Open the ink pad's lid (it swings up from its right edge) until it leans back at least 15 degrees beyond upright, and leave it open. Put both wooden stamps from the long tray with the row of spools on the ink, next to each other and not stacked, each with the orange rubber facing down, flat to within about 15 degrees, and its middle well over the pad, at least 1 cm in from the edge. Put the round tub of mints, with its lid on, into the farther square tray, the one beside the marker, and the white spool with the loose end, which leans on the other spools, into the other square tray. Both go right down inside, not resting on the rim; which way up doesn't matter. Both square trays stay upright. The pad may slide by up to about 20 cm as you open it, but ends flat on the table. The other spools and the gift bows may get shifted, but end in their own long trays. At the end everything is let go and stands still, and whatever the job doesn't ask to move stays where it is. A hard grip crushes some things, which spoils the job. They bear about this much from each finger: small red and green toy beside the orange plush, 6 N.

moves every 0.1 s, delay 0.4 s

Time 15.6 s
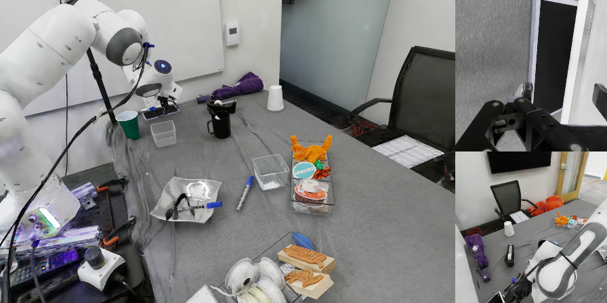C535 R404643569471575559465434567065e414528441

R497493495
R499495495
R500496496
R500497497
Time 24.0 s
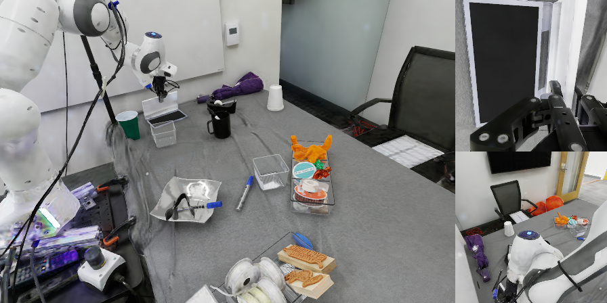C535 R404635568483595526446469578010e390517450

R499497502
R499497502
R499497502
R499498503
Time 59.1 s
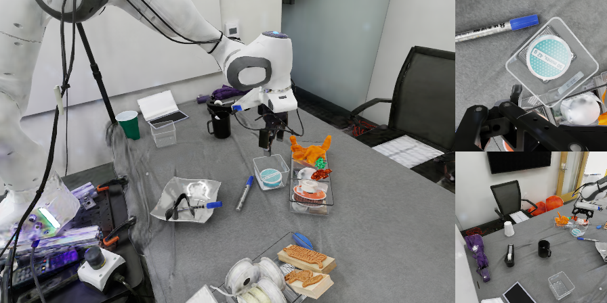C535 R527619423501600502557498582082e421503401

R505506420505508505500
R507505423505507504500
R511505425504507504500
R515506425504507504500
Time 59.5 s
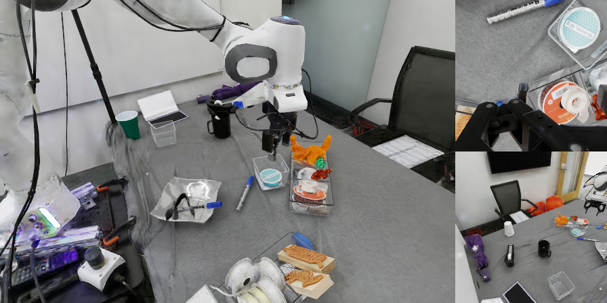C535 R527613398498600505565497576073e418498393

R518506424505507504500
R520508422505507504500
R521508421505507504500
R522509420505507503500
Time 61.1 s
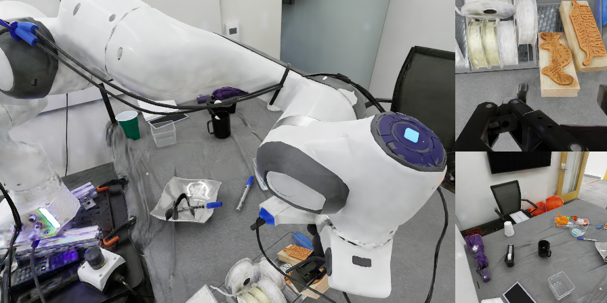C535 R532622319493597522585494553073e432525358

R507501498
R507498498
R504496498
R502495498
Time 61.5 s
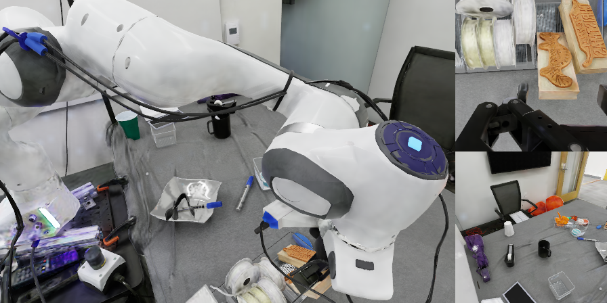C535 R533624320492597522584495554073e433528358

R500496498
R499498499
hold
R498501501
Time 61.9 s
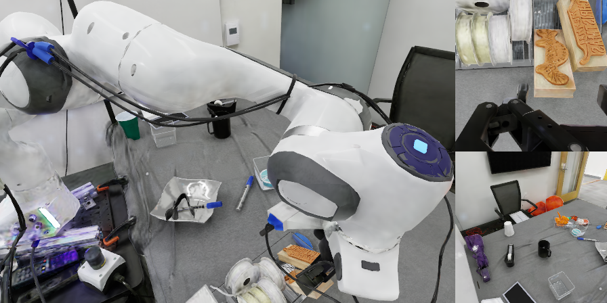C535 R535624319493597522584494554073e434530357

R498501501
R498501501
R498501501
R498501501
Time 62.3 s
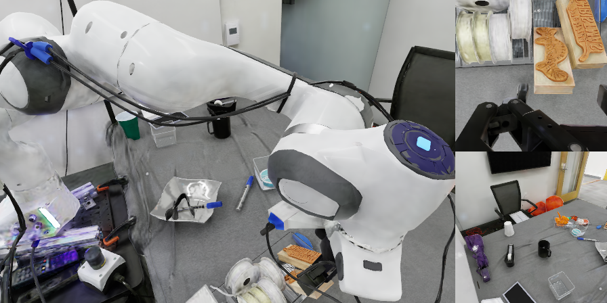C535 R535623319493597522584494554073e434530357

R498501501
R498501501
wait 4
R501498500
R501498500
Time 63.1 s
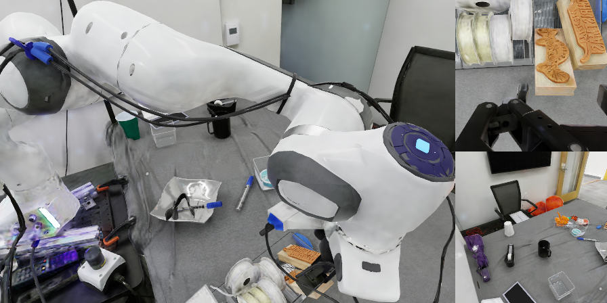C535 R534624319492597522584495553073e434531357

R500510499500499500500
R500520499
R500526498501499499500
R501529498
R501528499
R502524499
R503517499
R503514499
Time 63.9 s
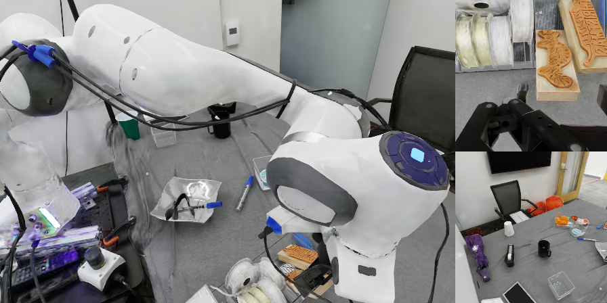C535 R533628320492597522585495553073e434531357

R503512499
R503513499
R503514499
R503515499
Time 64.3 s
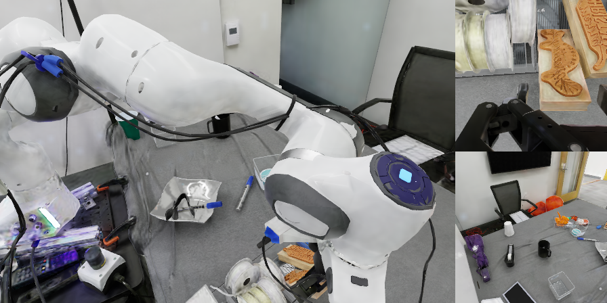C535 R533634320492597522585495553073e435533357

R503514499
R503511499
R504508499
R504506498
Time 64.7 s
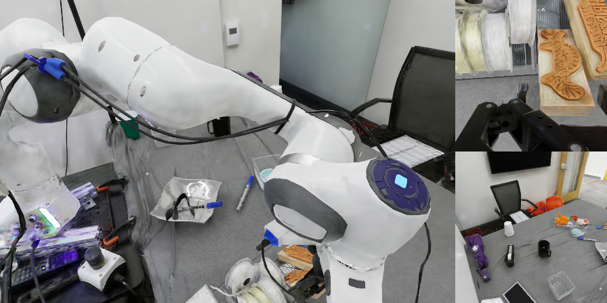C535 R533636321492597522585495553073e435534357

R504505498
R504505498
R504505498
R503504498
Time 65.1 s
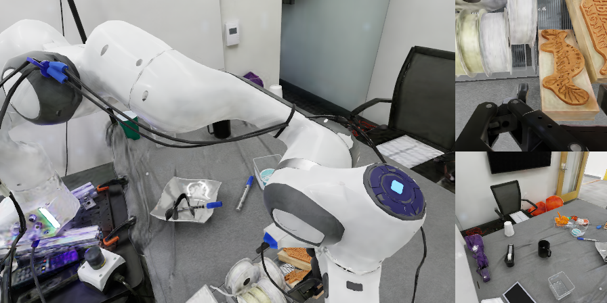C535 R533637321492597523585495553073e435534357

R503503499
R503502498
R502500498
R502499498
R502498498
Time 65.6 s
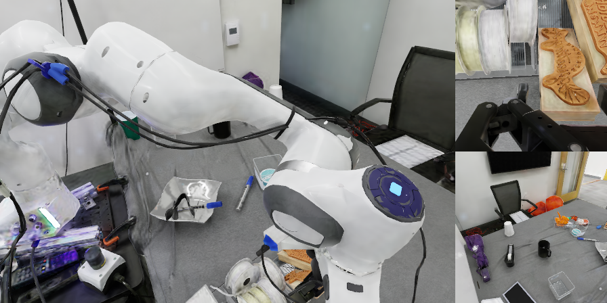C535 R533639321492597523584494554073e435535357

R501499498
hold
hold
hold
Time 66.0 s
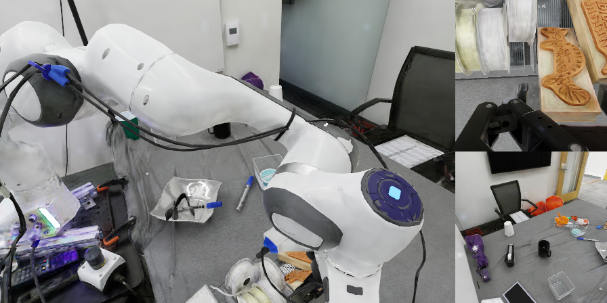C535 R533639321493597523584493554073e435535357

hold
hold
hold
hold
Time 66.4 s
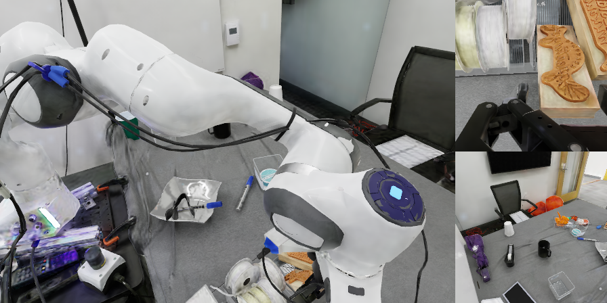C535 R534639320493597523584493554073e435535357

R499499501500500500460
R499499501500500500460
R499499501500500500460
R499499501500500500460
R499499501500500501460
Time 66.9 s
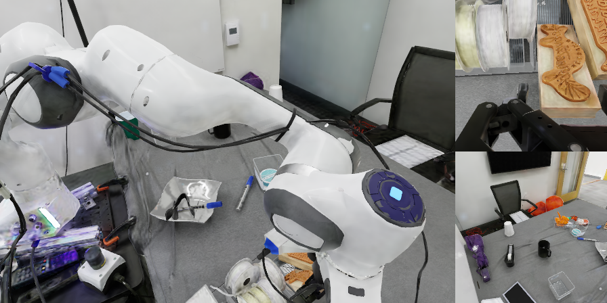C535 R534639320493597523584493554071e436536357

R499499501500500501460
R499499501500500501460
R499499501500500500460
hold
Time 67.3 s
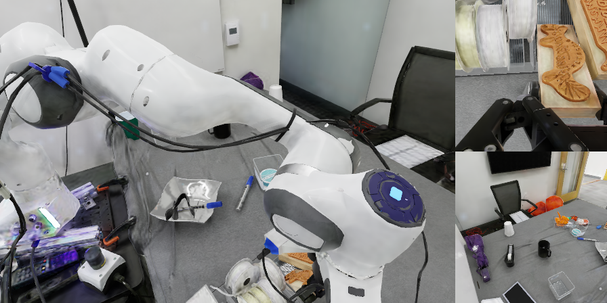C535 R534639320493597523584493554051e436536357

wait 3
R501492498498500500490
R502485495497500499490
R504478492496500498490
R505472488495500497490
R506466486494501496490
R506465485493501496490
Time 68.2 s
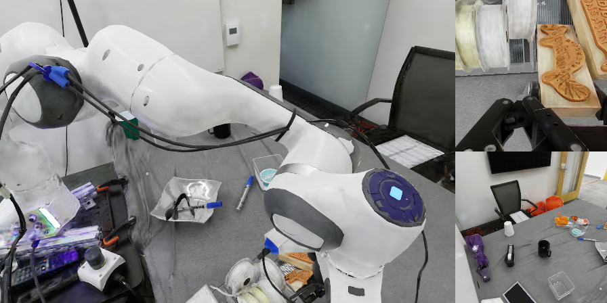C535 R534639320493597522584493554051e435535357

R505457487493501496490
R504451488493501496490
R500436497494501497490
R495424505496501498490
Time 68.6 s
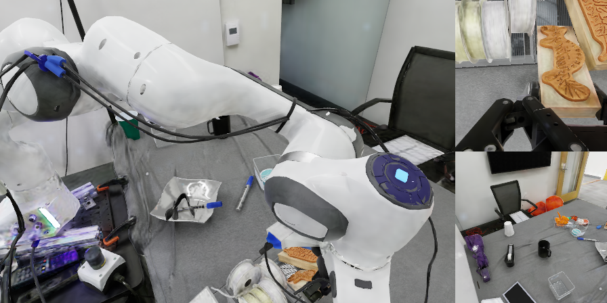C535 R536631317496598519584493554051e435532358

R484434529499493500490
R475448549501484501490
R467469568502477502490
R462484580503473502490
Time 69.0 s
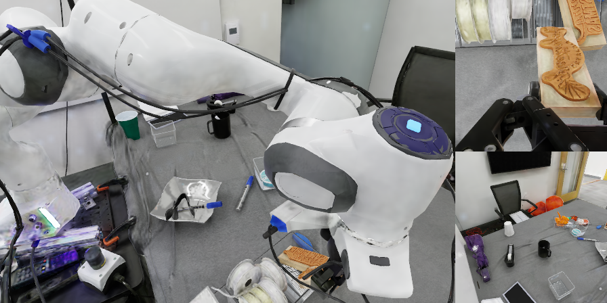C535 R539615314501599514583492556051e432524360

R458491586504471502490
R457493585504470501490
R458491583503470500490
R459490580503470499490
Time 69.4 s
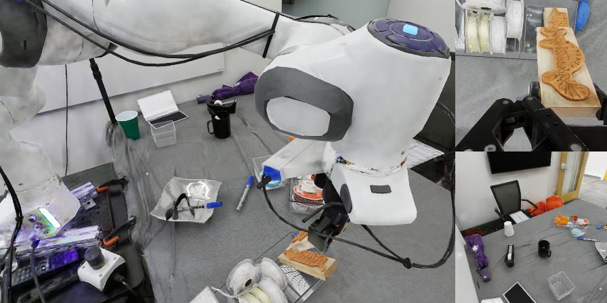C535 R535601330497599516572491569051e427512366

R460489579503470498490
R461489578503470498490
R462489577502470497490
R464489577502469497490
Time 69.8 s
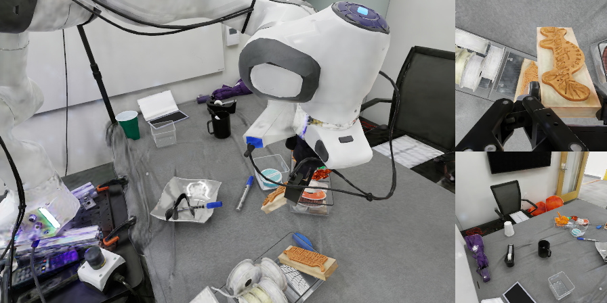C535 R525599357488597521548487587051e421501375

R464490576502469497490
R464490575503469497490
R462492574503470498490
R461492572503470498490
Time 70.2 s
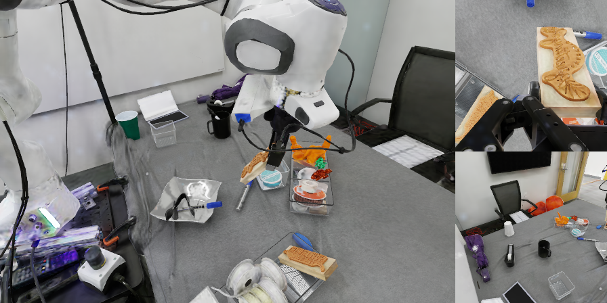C535 R515596383482596522521482596051e414494381

R459494571503469498490
R458494570503469498490
R457495569502469498490
R456496568502469498490
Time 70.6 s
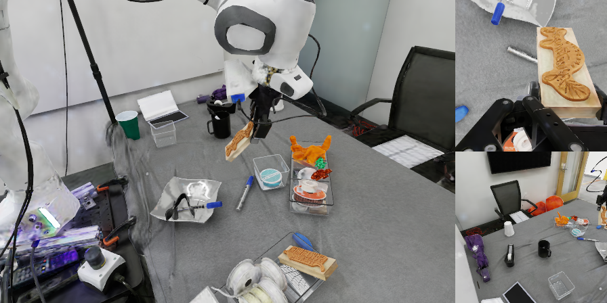C535 R506594409476595522491476597051e409490387

R456498566505470495490
R457499564508472493490
R458500562512474491490
R458501562516476489490
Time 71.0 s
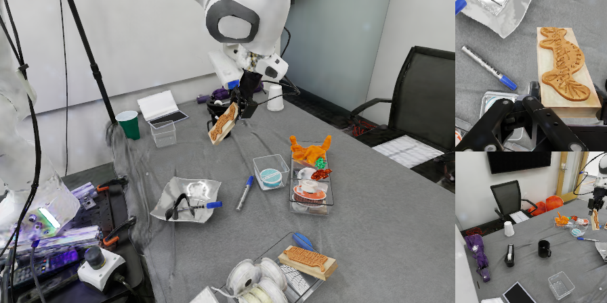C535 R494593433469593518462470588051e405488393

R457502562518477488490
R455503561518477487490
R453504560518477487490
R452505560518477486490
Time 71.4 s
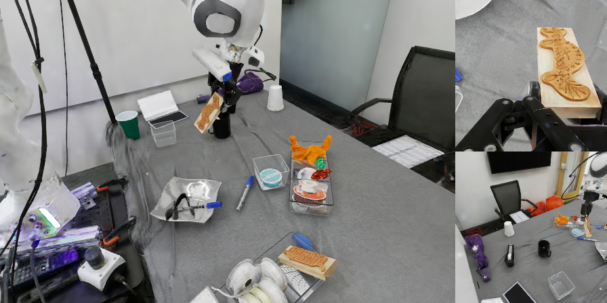C535 R481593455467592519438464570051e401486397

R451506559518478486490
R450507558517478486490
R450508557517478487490
R450509556518478487490
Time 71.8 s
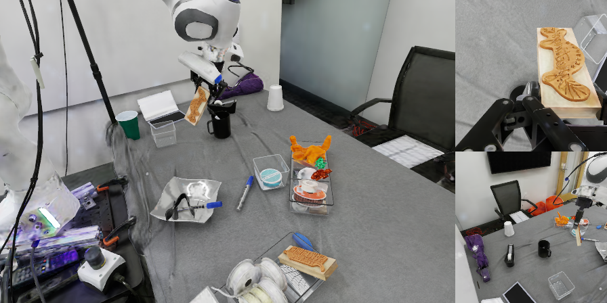C535 R467595476469590530421458545051e395483399

R451509557518478487490
R452510557518478486490
R453511559518478487490
R453513561518478487490
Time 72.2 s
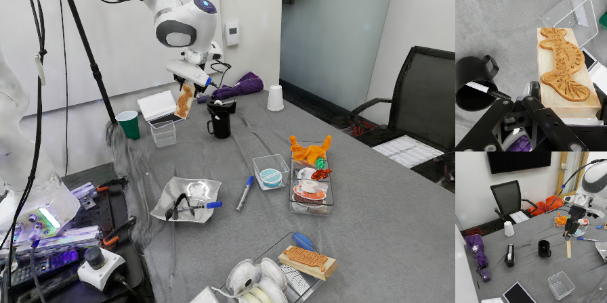C535 R450598496469586540410460517051e391482403

R454514562519478488490
R454515563519478488490
R455514565519478489490
R457512569520478489490
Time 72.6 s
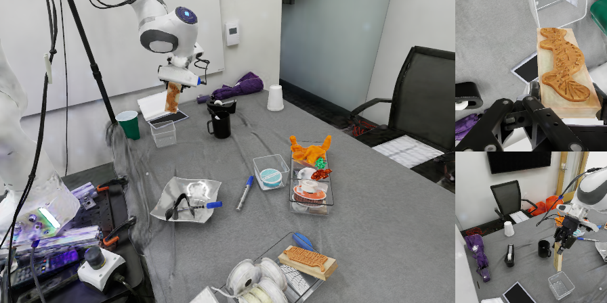C535 R433600514467581548406469488051e391483407

R461514569521478489490
R464518568521479490490
R470532563516485492490
R474545560511492495490
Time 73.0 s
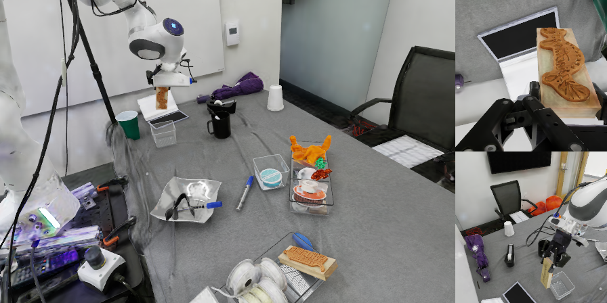C535 R416604530462576553410482461051e395488413

R482551550507497497490
R487552543505500498490
R496540533504501498490
R503528526503501498490
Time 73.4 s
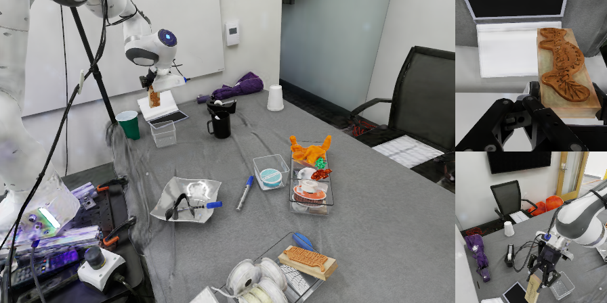C535 R403612546457570556418496443051e403497422

R508513519503501497490
R510503515503501496490
R509497511502501496490
R508496509502501496490
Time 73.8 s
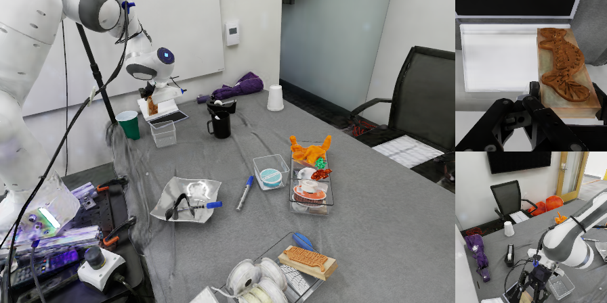C535 R397627554455569557419496442051e409508431

R506496508501500496490
R506497507501500496490
R504498506501500497490
R503499504
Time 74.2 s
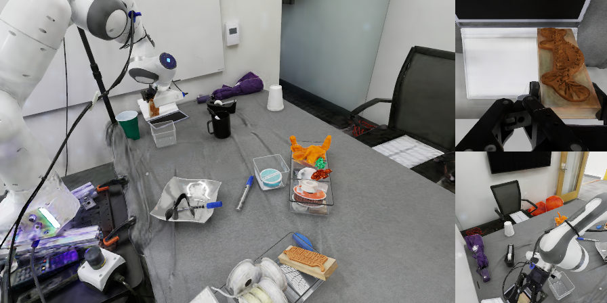C535 R398628556455568558419496442051e410511432

R501500502
hold
hold
hold
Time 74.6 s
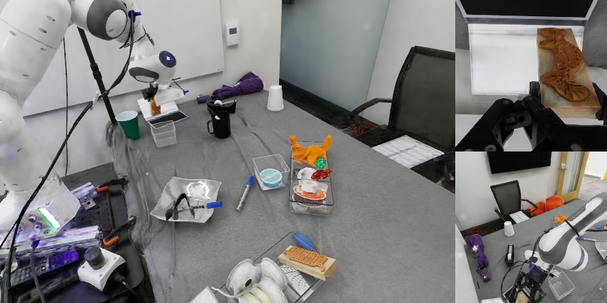C535 R399627558457569559419500442051e410511433

hold
hold
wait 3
R500504498
R500508496
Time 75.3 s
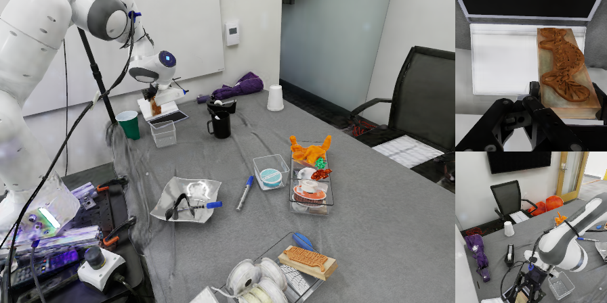C535 R399627558458569559419500442051e410512433

R501512495499500499490
R501515493
R502514491499499498490
R503514490
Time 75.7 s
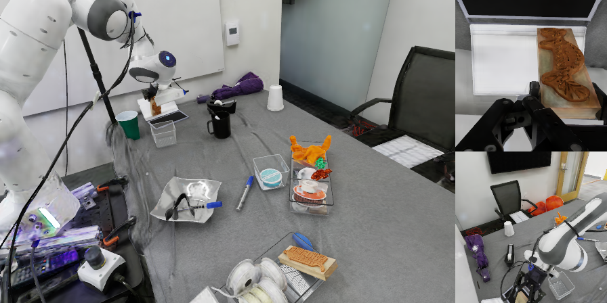C535 R399628558458569559418499442051e410512433

R506511487498498497490
R508509484497498497490
R510508482496498496490
R512510478495498496490
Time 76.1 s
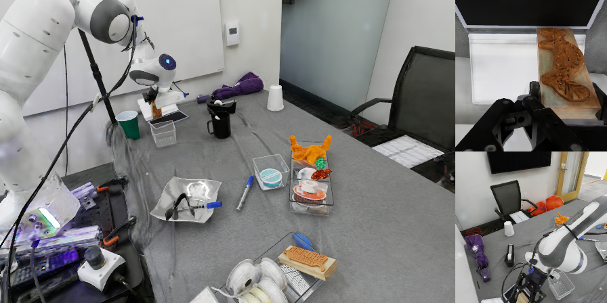C535 R400632557458570558418499443051e411514434

R514512474494498495490
R514513471494499495490
R513515469493499495490
R512516468492499495490
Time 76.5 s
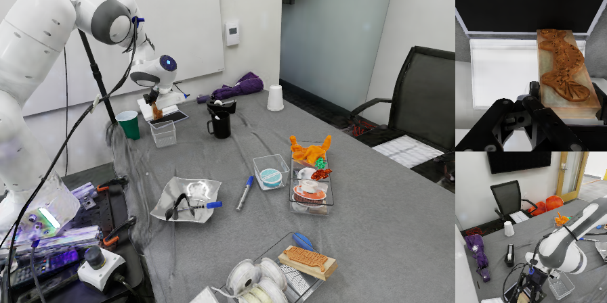C535 R401633556459571558418499443051e412514433

R512517468492498494490
R511517468491498494490
R509519469491498494490
R508520469491499494490
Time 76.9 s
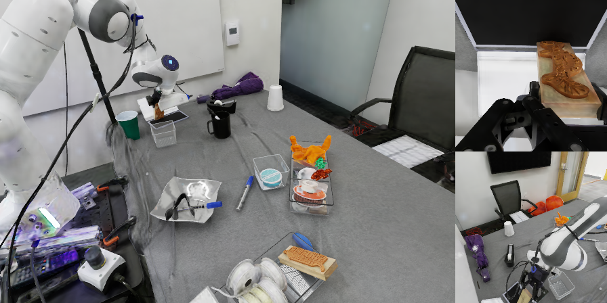C535 R406635552461574555418500443052e411513433

R505522472490499494490
R504525474489499494490
R500527480489499493490
R497525485490499494490
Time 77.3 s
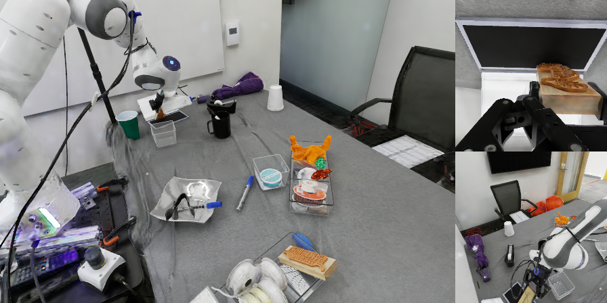C535 R410640547465579551418501443052e410512434

R495521490492499495490
R496515493494499496490
R499513495496500497490
R501513496
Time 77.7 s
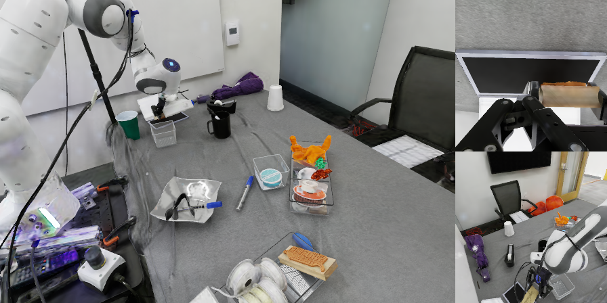C535 R411647542469585543418500442052e407513437

R502514496
R502515497
R502516497
R501516498
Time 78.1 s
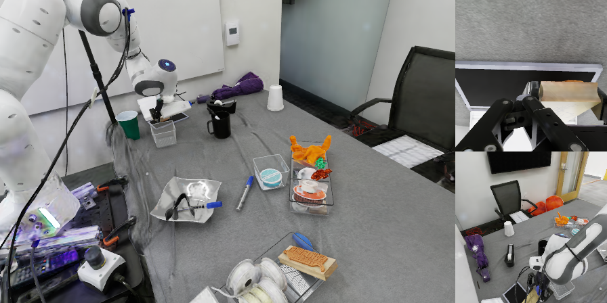C535 R410650542472588539419500442052e404513440

R501513498
R501510498
R501507499
R501505498
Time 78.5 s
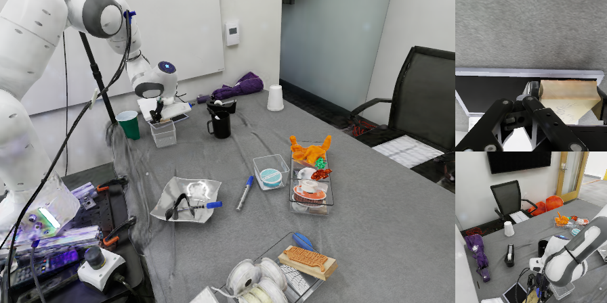C535 R410653541472588539418500442052e404515441

R501504498
R501503498
R501502499
hold
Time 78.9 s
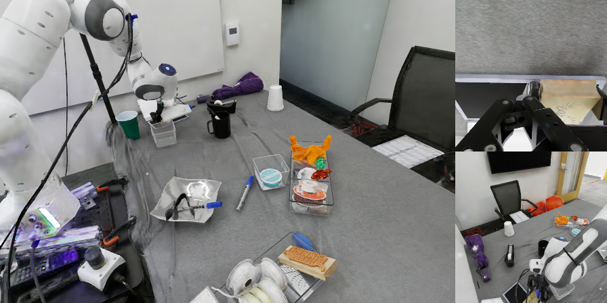C535 R410655541472588539418499442051e404516441

hold
hold
hold
R501500499500499500518
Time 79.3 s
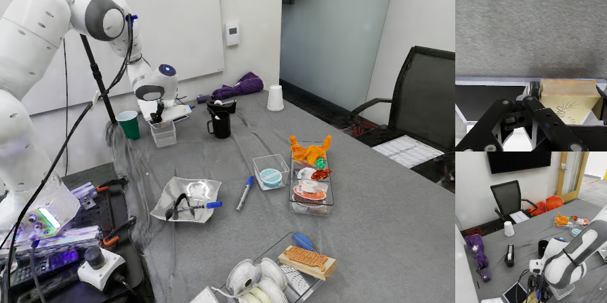C535 R410656541472588538418500442051e404516442

R501500499500499500518
R500499499500499500518
R499499500500500500513
R499498501500500500505
R499498501
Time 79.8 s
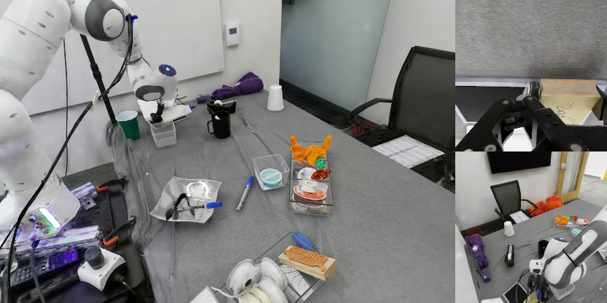C535 R410656541473588538419500442056e404517442

R499498500
hold
hold
hold
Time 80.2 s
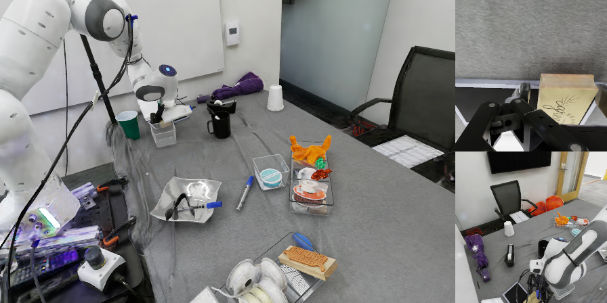C535 R410656541473588538419500442070e404516441

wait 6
R504479492
R509460485
R512435478
R511418470
R512410462
R512409456
R516424448495505503500
R521439444492510504500
